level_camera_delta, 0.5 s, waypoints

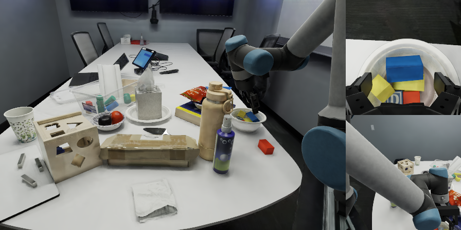R 340 339 811, 40 90 14, 12 10 -99, 76. Camera 437, 1 43 90, 100 -2 0

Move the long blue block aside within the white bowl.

R519544504509498502489
